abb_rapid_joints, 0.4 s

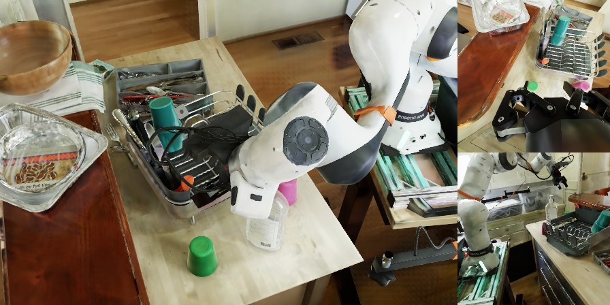R joints 47 36 -3 -64 -33 95 -78, 609 400 295, 35 -45 -82, -80 -60 -1, 84. Camera 644 981 1035, -7 -67 -74, -99 11 0
MoveAbsJ [47.0,35.5,-3.1,-63.9,-33.3,95.0,-77.9], vmax, fine, tool0;
g_MoveTo 84.4;

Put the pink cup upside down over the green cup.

MoveAbsJ [50.7,17.9,-3.0,-88.4,-38.9,98.3,-72.6], vmax, fine, tool0;
g_MoveTo 84.9;
